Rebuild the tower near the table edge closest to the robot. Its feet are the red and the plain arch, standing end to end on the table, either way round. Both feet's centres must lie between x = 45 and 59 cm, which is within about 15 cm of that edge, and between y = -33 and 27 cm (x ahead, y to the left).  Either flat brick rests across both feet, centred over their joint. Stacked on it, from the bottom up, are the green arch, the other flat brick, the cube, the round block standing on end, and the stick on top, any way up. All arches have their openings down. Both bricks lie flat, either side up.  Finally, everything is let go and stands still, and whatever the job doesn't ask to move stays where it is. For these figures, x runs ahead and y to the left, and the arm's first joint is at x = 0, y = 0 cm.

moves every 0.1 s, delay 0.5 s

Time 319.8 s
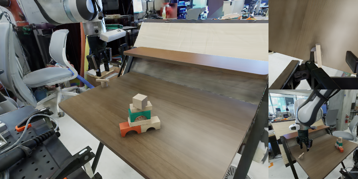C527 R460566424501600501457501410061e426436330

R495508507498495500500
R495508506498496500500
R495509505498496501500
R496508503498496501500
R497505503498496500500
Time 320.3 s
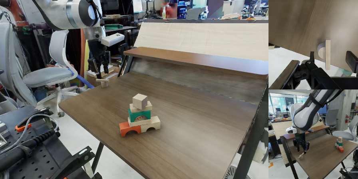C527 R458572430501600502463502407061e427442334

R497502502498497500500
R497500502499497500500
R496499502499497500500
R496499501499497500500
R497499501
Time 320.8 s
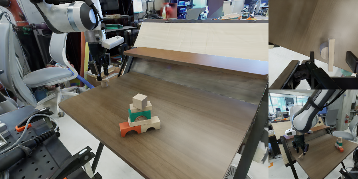C527 R457574431500600502464502407061e427444335

R498500500
hold
R500500498
hold
hold
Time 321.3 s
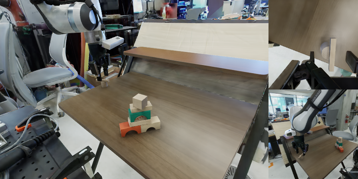C527 R457575432501600502466502406061e427445336

hold
hold
hold
R499506500
R499512500
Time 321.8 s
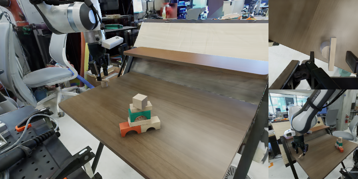C527 R457575432501600501467501406061e426445336

R499518500
R499521501
R500519503
R501515505
R502509506
R502504507
R502501506
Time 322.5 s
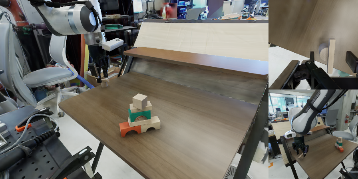C527 R456577431501600500467500406061e427446337

R502500506
R502501505
R501501505
R501501504502500500460
R500501502501500500460
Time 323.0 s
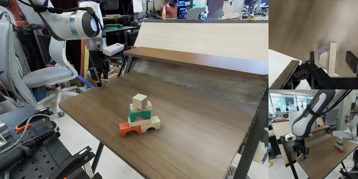C527 R456582430500600498467498406061e427449338

R500501501501500500460
R500501500500500500460
R500500500500500500461
R500500499500500500470
R500500499500500500471
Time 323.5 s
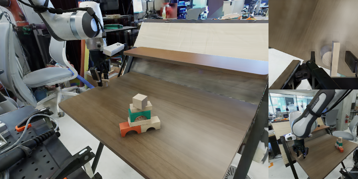C527 R456582432500600500467500406054e427449338

R500500499500500500471
R500500499500500500471
hold
hold
hold
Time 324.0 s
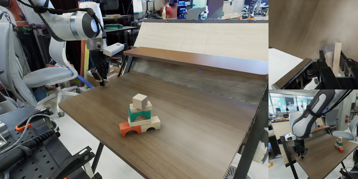C527 R456582432500600500467500406029e427449338

hold
R500492499
R500485499
R505474489
R510463479
R514460466
R515460456
R513463451
R504473461
R502475461
R502476461
R505475457
R503478465
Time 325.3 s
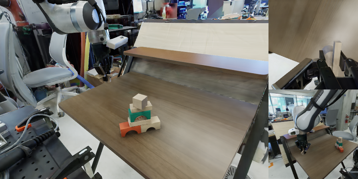C527 R463573426502600501467502406029e428442333

R505477463
R505477462
R507475457
R504479466
R505478464
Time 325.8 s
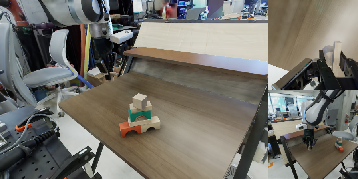C527 R469567413501600500467501406029e429433325

R505478463
R507477458
R504480467
R505480465
R505479464
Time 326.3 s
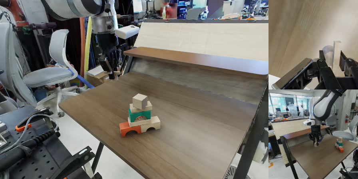C527 R476562401501600500467500406029e429426317

R507478459
R504481467
R505481466
R505481464
R508480460
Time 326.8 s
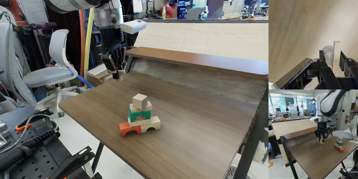C527 R482557389501600500467500406029e428421310

R504483468
R506483467
R506483465
R508483460
R505485468
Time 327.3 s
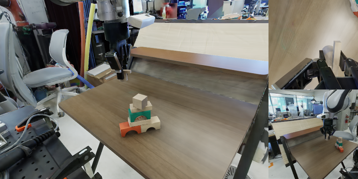C527 R488552377501600500467500406029e427417304

R506487465
R506488466
R506489465
R504490471
R502495475
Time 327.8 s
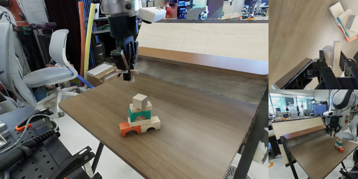C527 R494549364501600500467501406029e425413298

R499499480
R498502483
R498503486
R497504491
R496505495
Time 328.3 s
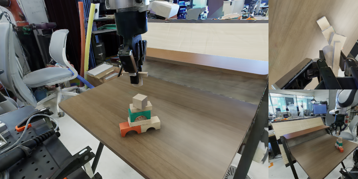C527 R500547353501600501467501406029e424412294

R496507498
R496509499
R497510499
R497508499
R497505500
